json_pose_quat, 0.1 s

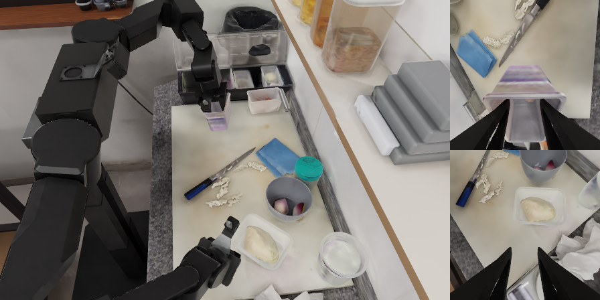R 304 -329 167, 36 46 -81, 78 -62 -1, 38. L 330 163 192, 19 -10 -98, -95 23 -21, 46. Camera 266 -625 922, 7 64 -77, 99 -12 0
{"right": {"position": [0.304, -0.329, 0.167], "rotation": [0.137, -0.858, -0.413, -0.273], "gripper": 0.038}, "left": {"position": [0.330, 0.163, 0.192], "rotation": [0.045, -0.612, 0.783, -0.101], "gripper": 0.046}}

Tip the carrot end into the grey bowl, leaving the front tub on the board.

{"right": {"rotation": [0.137, -0.858, -0.413, -0.274]}, "left": {"position": [0.336, 0.129, 0.190], "rotation": [0.039, -0.596, 0.794, -0.112], "gripper": 0.065}}
